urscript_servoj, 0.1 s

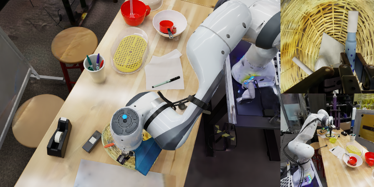R joints 29 42 16 -77 -11 118 76, 558 477 38, -1 0 -100, 52 85 0, 14. Camera 521 647 872, 2 -45 -89, -100 -7 1
servoj([0.5077, 0.7338, 0.2706, -1.3368, -0.1932, 2.0564, 1.3330])
rq_move(215)

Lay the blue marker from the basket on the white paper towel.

servoj([0.5124, 0.7346, 0.2688, -1.3415, -0.2041, 2.0669, 1.3421])
rq_move(255)
